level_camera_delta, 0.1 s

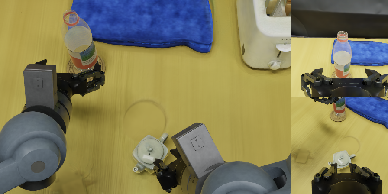R 35 773 215, -26 87 43, 85 0 52, 30. L -148 765 411, 4 61 79, 100 0 -5, 102. Camera 932, 0 92 40, 100 0 0

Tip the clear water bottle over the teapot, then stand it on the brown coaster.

R501494497500500500501 L500500500500500500501
